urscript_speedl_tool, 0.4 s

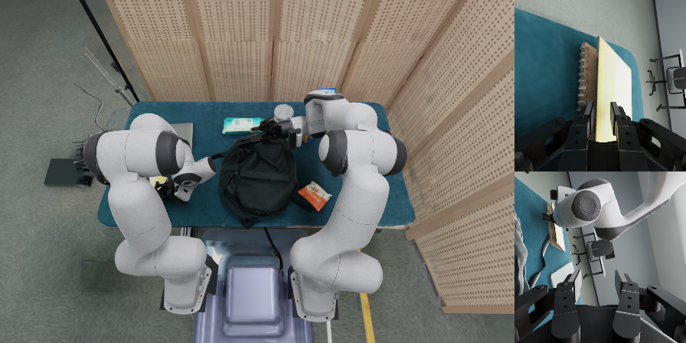R -16 920 655, -98 1 -19, -5 -97 22, 40. L -453 1096 445, -82 53 -21, -56 -81 15, 20. Camera 1134, -1 89 46, 100 1 0

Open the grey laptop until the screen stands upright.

speedl(in_tool([0.000, 0.000, 0.000, 0.00, 0.00, 0.00]), a=5) # right
rq_move(134) # right
speedl(in_tool([0.031, 0.043, -0.102, 0.00, 0.00, 0.00]), a=5) # left
rq_move(194) # left
